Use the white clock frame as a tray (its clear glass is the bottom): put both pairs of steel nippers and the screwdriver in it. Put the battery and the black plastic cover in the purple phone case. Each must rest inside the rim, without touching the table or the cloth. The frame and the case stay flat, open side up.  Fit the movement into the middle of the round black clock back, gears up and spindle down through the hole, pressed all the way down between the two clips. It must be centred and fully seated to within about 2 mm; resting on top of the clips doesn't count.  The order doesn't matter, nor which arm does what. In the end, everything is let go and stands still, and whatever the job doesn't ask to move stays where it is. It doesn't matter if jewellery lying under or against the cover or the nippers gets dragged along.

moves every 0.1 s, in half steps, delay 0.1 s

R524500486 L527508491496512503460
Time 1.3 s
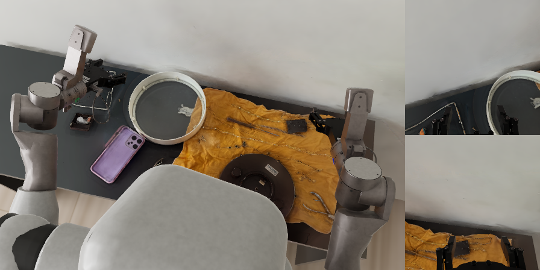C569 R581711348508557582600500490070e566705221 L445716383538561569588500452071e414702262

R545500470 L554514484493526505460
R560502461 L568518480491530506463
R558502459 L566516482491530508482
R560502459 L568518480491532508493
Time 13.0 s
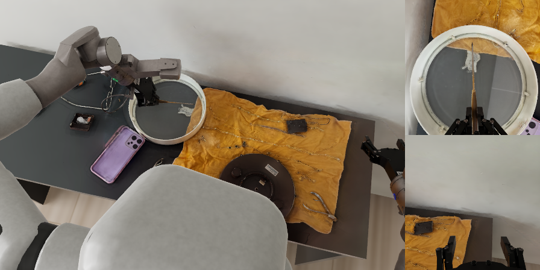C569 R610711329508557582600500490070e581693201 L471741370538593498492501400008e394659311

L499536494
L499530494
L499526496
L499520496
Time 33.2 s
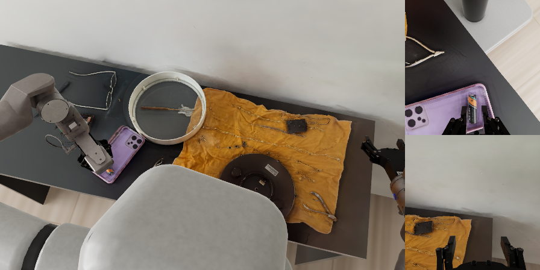C569 R610711329508557582600500490070e581693201 L437744324524593471424499436034e375645289

L486462533504516501535
L477476545509532505516
L474488557511534504506
L472492562509534503500
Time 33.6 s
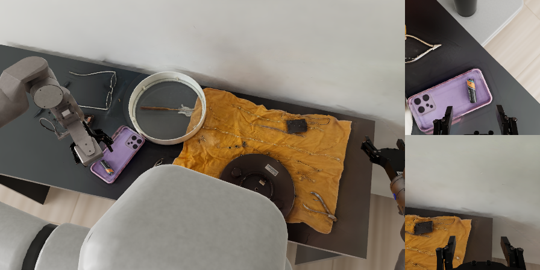C569 R610711329508557582600500490070e581693201 L433739331516594470413499451068e376646291

L469496564509534503500
L469496564511534502500
L469496564511534502500
L468496562511534502500
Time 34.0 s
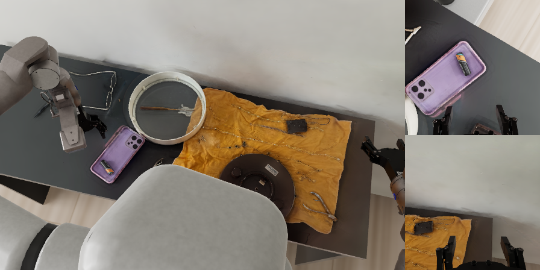C569 R610711329508557582600500490070e581693201 L426739343507596473403500475068e379649297

L482496538506518501500
L485496531504516501500
L480498536506522501500e512488522
L481498540506520501500e512486522
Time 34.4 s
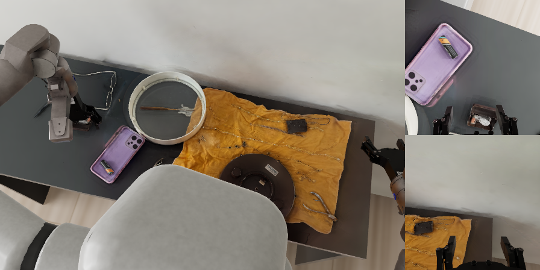C569 R610711329508557582600500490070e581693201 L421739351502597477400500492068e382649301

L488496522504510501500
L491496520504510499500
L489498518502512500500
L492498522502510500500
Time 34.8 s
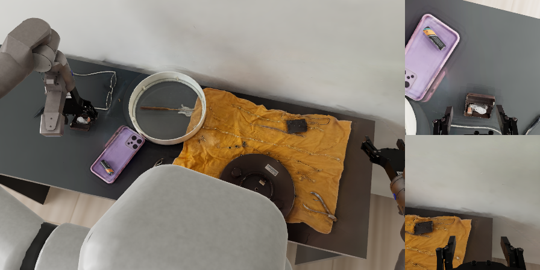C569 R610711329508557582600500490070e581693201 L418739355499598478400500501068e383647304

L495496519504508499500e506482513
L495496517504506499500e504474513
L489494516502508502500
L489496516502508502500
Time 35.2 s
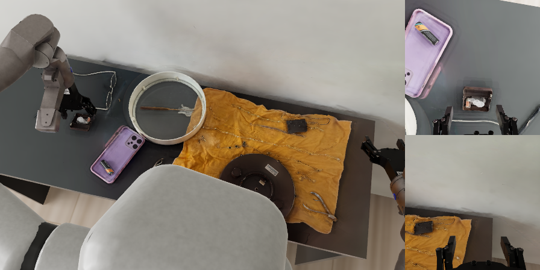C569 R610711329508557582600500490070e581693201 L418739358499598480400500507068e385644306

L491494516502508502500
L492496510
L495496505
hold
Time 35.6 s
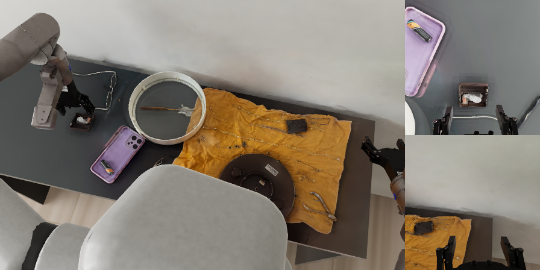C569 R610711329508557582600500490070e581693201 L416738359498598481401500510068e386639309

hold
hold
L502518500
L502534500502502500500
L501534496
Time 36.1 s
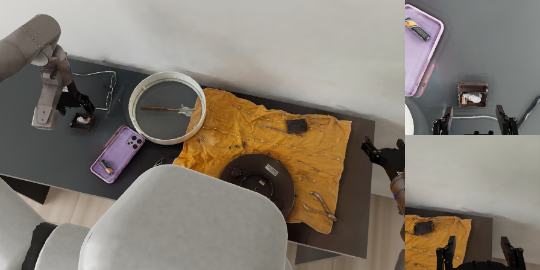C569 R610711329508557582600500490070e581693201 L416740360498598482401499511068e387639309

L504526497498502498500
L502524500
L502522500500502500500
L502518498e508494509
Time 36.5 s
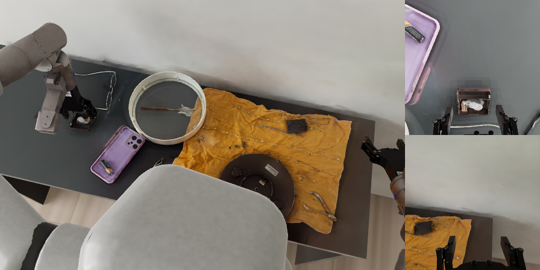C569 R610711329508557582600500490070e581693201 L416746359498598481401500512068e388642311

L504514499e510490510
L496512503500502502500
L498512502
L500514500
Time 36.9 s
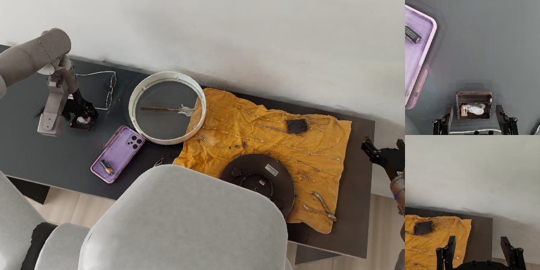C569 R610711329508557582600500490070e581693201 L417749360497598482401500513068e389641312

L500512498
L500506498
Le505490505
Le505490505
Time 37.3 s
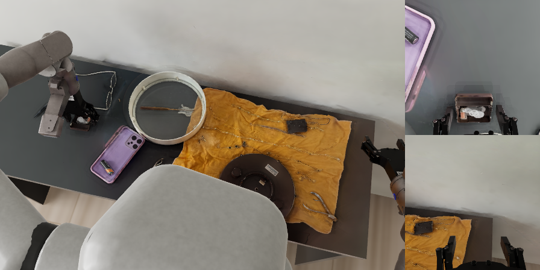C569 R610711329508557582600500490070e581693201 L417750359497598481401500513068e390642312

hold
hold
hold
hold
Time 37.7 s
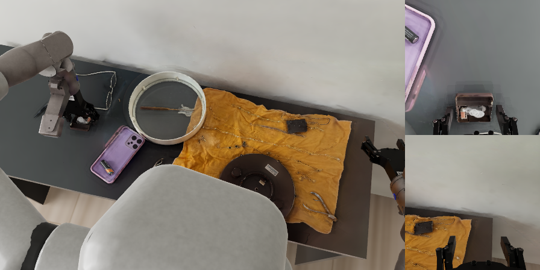C569 R610711329508557582600500490070e581693201 L417750359497598482401500513068e390641313

hold
hold
hold
L500500502500500500460
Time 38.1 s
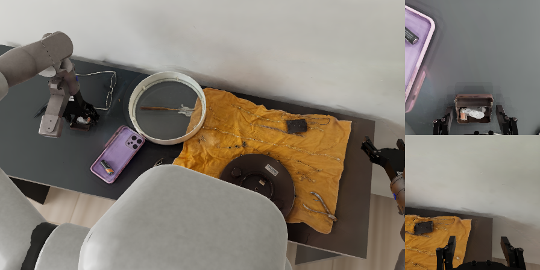C569 R610711329508557582600500490070e581693201 L417750359497598481401500513068e390641313

L500500502500500500460
L500500500500500500460
L500500500500500500460
L500500500500500500460
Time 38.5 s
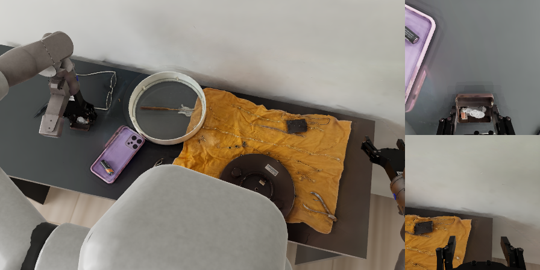C569 R610711329508557582600500490070e581693201 L417750359497598481401500513052e390641313

L500500500500500500460
L500472500
L500446500
L499432504
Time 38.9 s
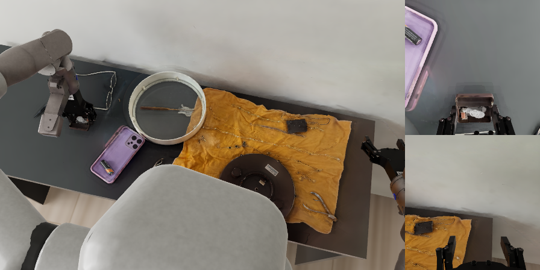C569 R610711329508557582600500490070e581693201 L417747359497598481401500513052e389639312

L499432504
L499458504
L500486502
hold
